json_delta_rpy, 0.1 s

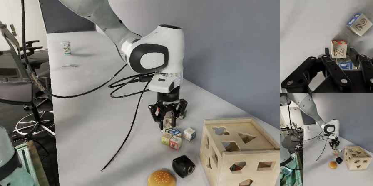R 516 -162 39, 0 -1 -100, 94 -33 0, 45. Camera 110 -574 458, 52 73 -45, 81 -59 -4

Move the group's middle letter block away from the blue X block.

{"arm": {"position": {"x": -0.1, "y": 0.0, "z": -0.4}, "grip": 0.50}}
